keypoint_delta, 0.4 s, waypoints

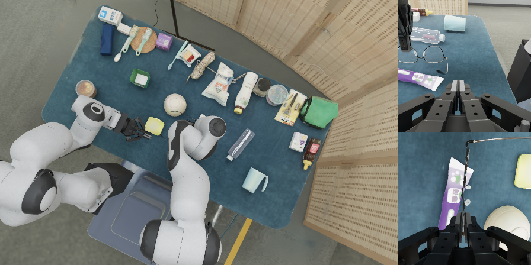R -19 1281 164, -26 96 12, -90 -28 33, 4. L -239 1239 119, 80 47 -38, -42 -1 -91, 1. Camera 1405, 0 99 11, 100 0 0

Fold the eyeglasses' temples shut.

R503499512483496504493496503 L503503498502500504498500496
